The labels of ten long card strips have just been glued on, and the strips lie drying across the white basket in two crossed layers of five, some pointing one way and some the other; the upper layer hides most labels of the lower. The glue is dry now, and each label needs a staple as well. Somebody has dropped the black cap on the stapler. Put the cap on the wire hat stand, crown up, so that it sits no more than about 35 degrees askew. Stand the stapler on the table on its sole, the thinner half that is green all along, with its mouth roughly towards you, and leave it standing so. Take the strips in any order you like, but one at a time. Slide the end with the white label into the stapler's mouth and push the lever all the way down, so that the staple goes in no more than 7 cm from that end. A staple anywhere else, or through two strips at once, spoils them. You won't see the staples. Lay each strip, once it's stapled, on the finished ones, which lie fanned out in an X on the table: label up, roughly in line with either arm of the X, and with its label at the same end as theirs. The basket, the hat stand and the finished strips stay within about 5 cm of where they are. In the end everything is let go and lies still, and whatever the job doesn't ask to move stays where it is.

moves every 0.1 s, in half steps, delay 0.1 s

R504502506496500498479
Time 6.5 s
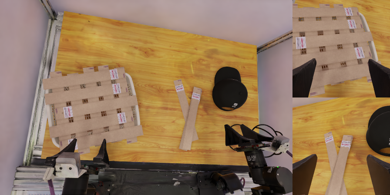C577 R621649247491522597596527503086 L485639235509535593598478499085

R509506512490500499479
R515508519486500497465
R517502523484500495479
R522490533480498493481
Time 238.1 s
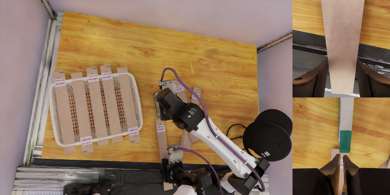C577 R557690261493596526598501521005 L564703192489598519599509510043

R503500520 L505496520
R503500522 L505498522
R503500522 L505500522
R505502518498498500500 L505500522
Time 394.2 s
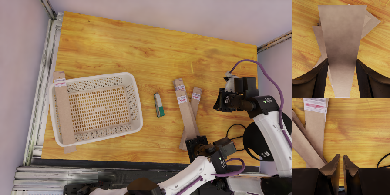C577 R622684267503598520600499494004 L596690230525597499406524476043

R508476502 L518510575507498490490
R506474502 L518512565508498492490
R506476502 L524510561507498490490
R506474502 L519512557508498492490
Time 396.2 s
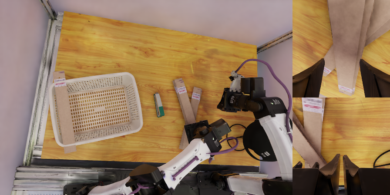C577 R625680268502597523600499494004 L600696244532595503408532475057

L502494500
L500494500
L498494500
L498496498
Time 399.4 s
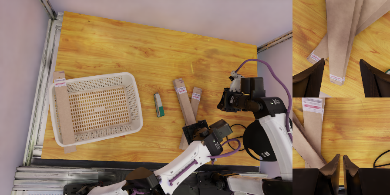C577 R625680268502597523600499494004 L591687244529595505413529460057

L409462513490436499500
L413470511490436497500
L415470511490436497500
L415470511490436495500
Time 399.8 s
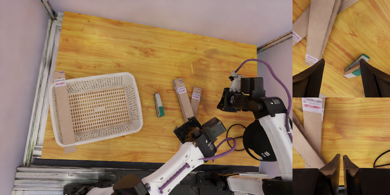C577 R625680268502597523600499494004 L577683244526596507427525436057

L417466511492436492500
L412470509492436492500
L414470509492436492500
L416472509491436490500
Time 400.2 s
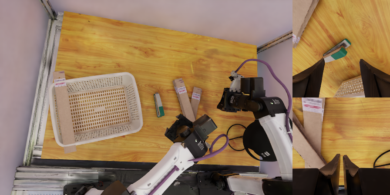C577 R625680268502597523600499494004 L565678245525596510445522419057

L416476509491436490500
L414480507491438490500
L416480507493438490500
L416482507493438490500
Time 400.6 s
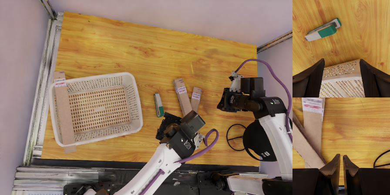C577 R625680268502597523600499494004 L552674246525596513471520406057

L416486507493438488500
L416488507495438488500
L416492507495438488500
L420494507497438488500
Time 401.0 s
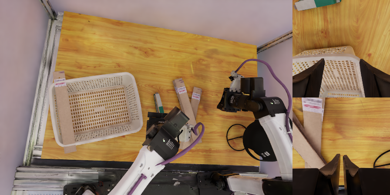C577 R625680268502597523600499494004 L538671247524596516499517401057

L420496507497438488500
L418500507499438486500
L418502509499440486500
L418502509501440486500
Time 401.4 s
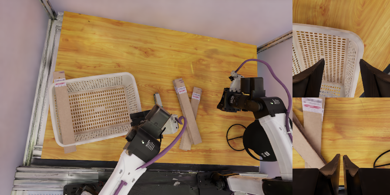C577 R625680268502597523600499494004 L523670246522595522531514406057

L420502511501440486500
L422506509503440486500
L422506509503442486500
L420508509503442486500
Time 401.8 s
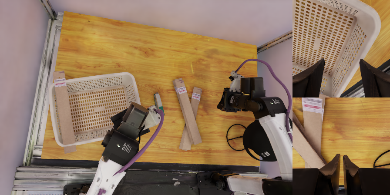C577 R625680268502597523600499494004 L509669246520594528557512419057

L421506513505442486500
L421508513505442486500
L422508511507442486500
L422508511507442486500
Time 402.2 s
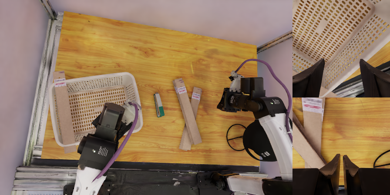C577 R625680268502597523600499494004 L495669247516593534578509438057

L423508513509444487500
L421510515509444487500
L421510515509444487500
L419512515511444487500
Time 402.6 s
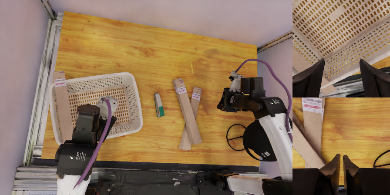C577 R625680268502597523600499494004 L482669247509591540593507463057

L419510515513444489500
L421510515513446489500
L427506516514450491500
L445506517512460493500
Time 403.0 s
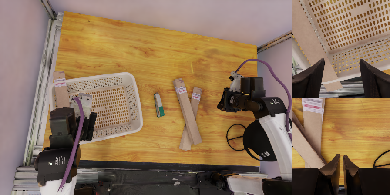C577 R625680268502597523600499494004 L471670247502590544599504486057

L455508515512466493500
L461508514512470495500
L459508512510472497500
L463506514510474497500
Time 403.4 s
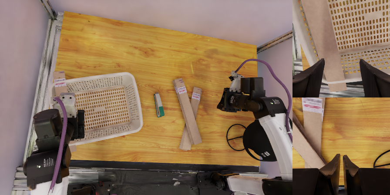C577 R625680268502597523600499494004 L464670247497588547600502502057

L469506514508478498500
L473508514508480500500
L473510512508482500500
L473510512506482500500
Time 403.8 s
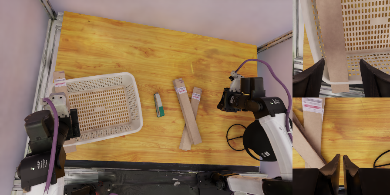C577 R625680268502597523600499494004 L460670247494587549599501512057

L471510510506482500500
L477506511506484500500
L483508513506488500500
L489508513506492502500
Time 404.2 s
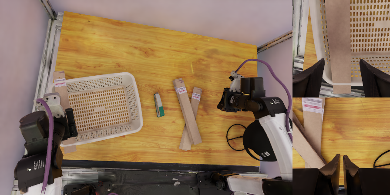C577 R625680268502597523600499494004 L457670247492587549599500516057

L491508513504494502500
L491508511504494502500
L491508511504494502500
L492508508504494500500
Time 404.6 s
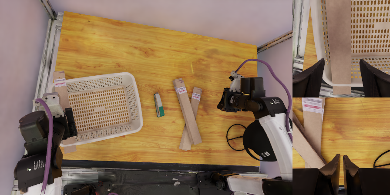C577 R625680268502597523600499494004 L457670248491586550598500517057

L492506506
L494504504
L498502502
hold
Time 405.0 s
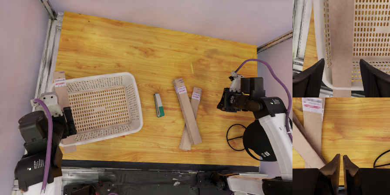C577 R625680268502597523600499494004 L456671249490585551598499520057

hold
hold
L502520502
L502534504
L502536506
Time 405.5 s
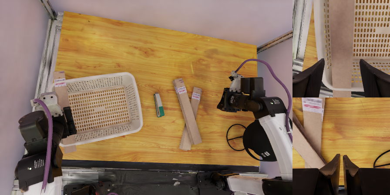C577 R625680268502597523600499494004 L456673249490585551598499520057

L500532508
L501526512
L501524512
L501520510500500502500
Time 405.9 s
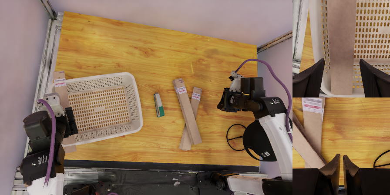C577 R625680268502597523600499494004 L456677249490586551598499520057

L500518506
L500516502
L504520498
L506522496
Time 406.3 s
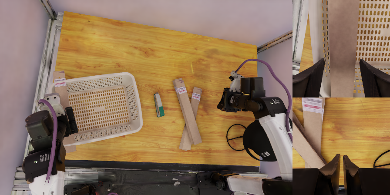C577 R625680268502597523600499494004 L455679250488585552598500521057

L508522492
L506510494
L504498502
L502496504
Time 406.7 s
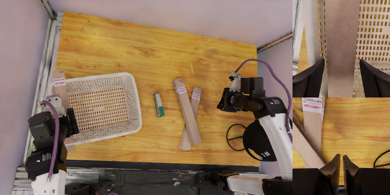C577 R625680268502597523600499494004 L456682248489586550598500521057

L504498504
L504498504
L504498502
L504498502
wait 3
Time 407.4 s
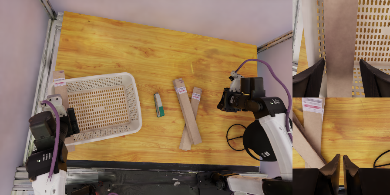C577 R625680268502597523600499494004 L456682249489586550598500521057

hold
hold
L500498500500500500460
L500498500500500500460
L500498500500500500460
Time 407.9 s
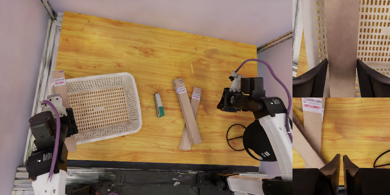C577 R624680268502597523600499494004 L456682249489586550598500521044

L500498500500500500460
L500498500500500500460
L500498500500500500460
L500476500
L500452500
L521436491
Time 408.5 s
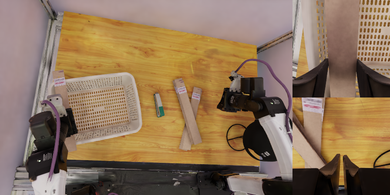C577 R624680268502597523600499494004 L456682248489586550598500521043

L543426483
L568440468
L580458457
L579472453496496498490
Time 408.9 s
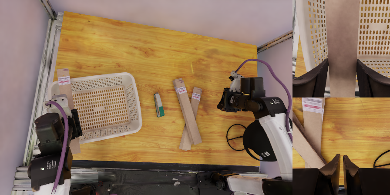C577 R624680268502597523600499494004 L464673247490585552598500518043

L550484465496494498490
L548492463494492498490
L552496461494490500490
L568496456494492500490
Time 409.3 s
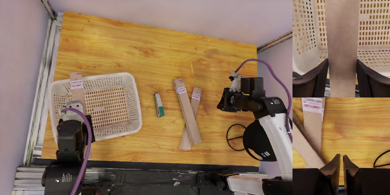C577 R624680268502597523600499494004 L476669242491585553599500517043

L552496463496494500490
L544500461496490502490
L546502461494488502490
L562502456494490504490
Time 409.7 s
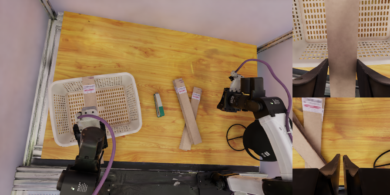C577 R624680268502597523600499494004 L486668238493584553599499514043

L548502463494490502490
L540498466496486504490
L544494469498486504490
L560490466498488504490
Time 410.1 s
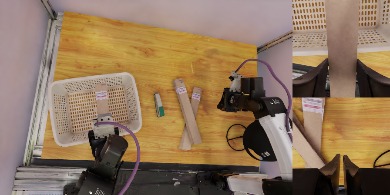C577 R624680268502597523600499494004 L497668233494585552599499513043

L547488477500490504490
L543490479500486504490
L543492477500486506490
L560490472500488506490
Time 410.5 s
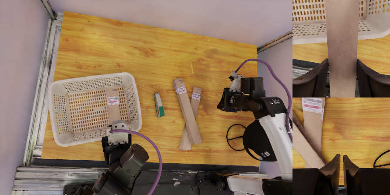C577 R624680268502597523600499494004 L507668228494585552599499513043

L547490479500490506490
L543492481500488506490
L543492481500488506490
L559492476502490508490
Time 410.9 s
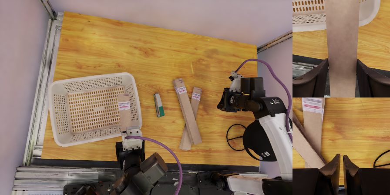C577 R624680268502597523600499494004 L519667223494586551599499513043

L545494481502492506490
R486502497500498500500 L543498481502490508490
R469504492500494500500 L543498481502488508490
R455506489500494500500 L561498476502492508490
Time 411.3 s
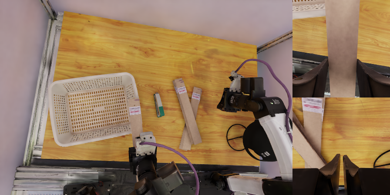C577 R624680268502597523600500494004 L529667218495586551599499513043

R461506488 L545500479502494508490
R449508485502494502500 L539506480502492508490
R441508483504494502500 L541508482502492508490
R423508481504492502500 L559510474502494508490
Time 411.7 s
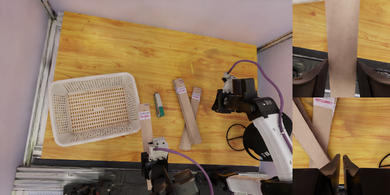C577 R617682266500598520600500498004 L539668214495586550599498512043

R437500488508494502500 L545512481503496510490
R435496492510496501500 L537522480503494510490
R437498490510498501500 L535526480502492508490
R425498486510496499500 L548534473500492508490
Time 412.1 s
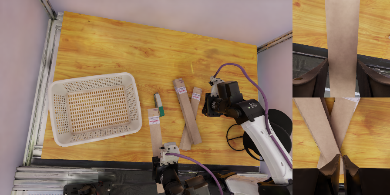C577 R605684262498598519600501504004 L549672209495587550599499513043

R439496490510496499500 L539528480502494508490
R439498490510496499500 L535534480500494508490
R439502492510498499500 L533540478500494506490
R429506488508496498500 L546548471500494504490
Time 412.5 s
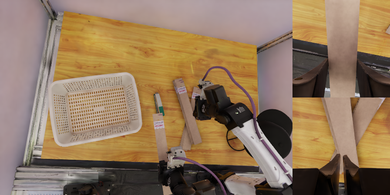C577 R594685259496598520600502509004 L556677204493587549599501513043

R441506491508496498500 L537540476
R437510492506496498500 L537544474498494502490
R436510498508498500500 L539544474496494500490
R424510497508496500500 L548552467496494500490
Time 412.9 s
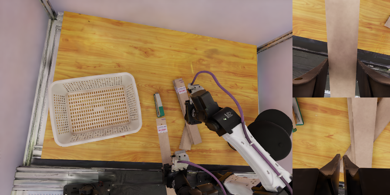C577 R584686255495598520599502514004 L562684200492587548599501514043

R434502502510496499500 L536544472496496502490
R434496506512496501500 L525544480496496502490
R443494511512500501500 L514534491498494502490
R443496511512500501500 L510532495498494502490
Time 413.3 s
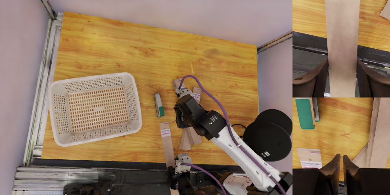C577 R574688251495598520598502519004 L568691195493588547599500515043

R444498509510498501500 L508538496498496506490
R452498507510498501500 L504536494498498506490
R463496510510500501500 L498534496498498508490
R469492514510500501500 L494530500498498506490
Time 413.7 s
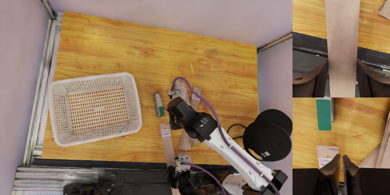C577 R567689250494598520598502521004 L570695195493588546599499516043

R471492516510500501500 L490532503498500508490
R471492516510500501500 L486534503499500510490
R473494514510500499500 L480538503499500512490
R475494512510500499500 L476540503499500514490
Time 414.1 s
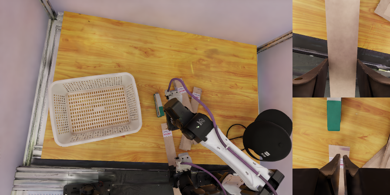C577 R563690249493598520597502522004 L572697194496589546599496517043

R477494513510500499500 L474538506499500514490
R485494513508500500500 L474532506499500514490
R489492517508502500500 L476528505499500514490
R491492517508502500500 L476524503499500514490
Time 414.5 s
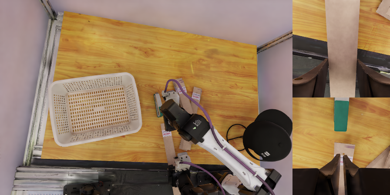C577 R561690249493598521597502523004 L572698194497589546599495517043

R493492516508502500500 L474524504499500516490
R495492514508502500500 L472524504499500516490
R495492514508502500500 L472522504499500516490
R495492512508502500500 L476518503499500514490
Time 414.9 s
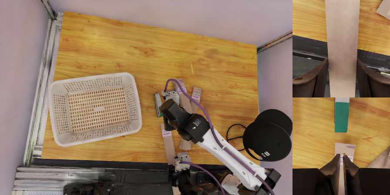C577 R561690250493597522597502523004 L572699194496589546599496517043

R495494510 L480512501499500510490
R496498506 L484504501498500508490
R498500504 L488500501
L492498502
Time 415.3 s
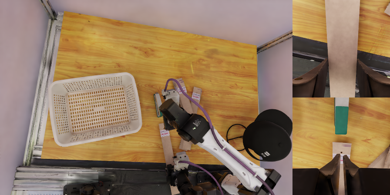C577 R561689251494597524598501522004 L571701194492589546599500517043

L496500502
hold
hold
hold
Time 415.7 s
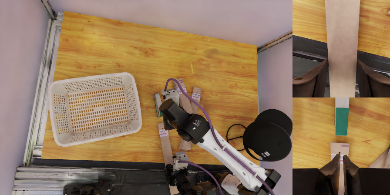C577 R560689251494597525598501522004 L569701194491589545599502517043

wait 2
R497504516 L501498516
R492504535 L498496530
R492504533 L498496528
R496502534 L500498528
R506500530 L503500520
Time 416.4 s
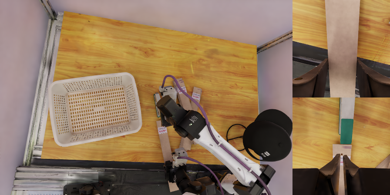C577 R558690255493596526598501521004 L568702199489589545598504518043

R504496532 L505500518502504496490
R507498522496496498500 L507498516502502494490
R509500514494494496500 L509498514502502494490
R509502510494494496500 L509500512502502494490
